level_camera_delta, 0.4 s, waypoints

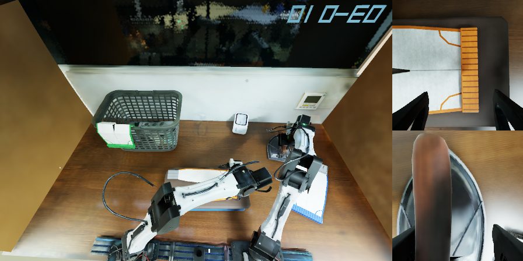R 507 793 564, 15 92 36, 97 -8 -21, 72. L 144 713 294, -1 90 43, 100 2 -2, 67. Camera 862, -1 76 65, 100 2 0

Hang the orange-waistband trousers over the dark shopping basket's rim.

R484501509504499508504 L500500500500500500501
